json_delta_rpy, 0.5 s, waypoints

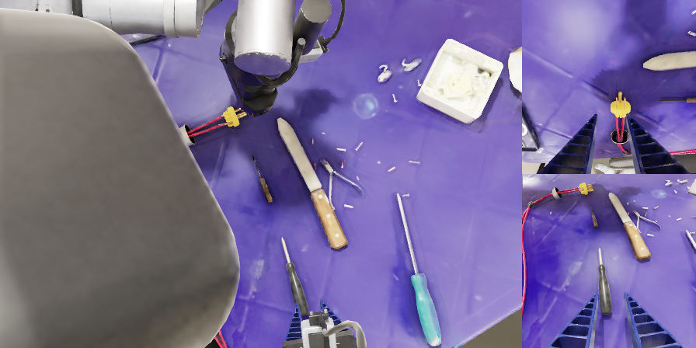R 195 -163 59, 25 73 -64, 95 -32 0, 35. L 258 176 60, -11 0 -99, -11 -99 1, 38. Camera 154 -84 1028, 7 14 -99, 88 -47 0

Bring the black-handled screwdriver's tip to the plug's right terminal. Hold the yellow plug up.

{"right": {"position": {"x": -4.1, "y": 5.1, "z": -13.0}, "rotation": {"roll": -0.2, "pitch": 0.2, "yaw": 5.7}}, "left": {"position": {"x": 1.2, "y": -13.1, "z": -12.8}, "rotation": {"roll": 1.2, "pitch": 4.9, "yaw": 0.8}, "grip": 0.36}}
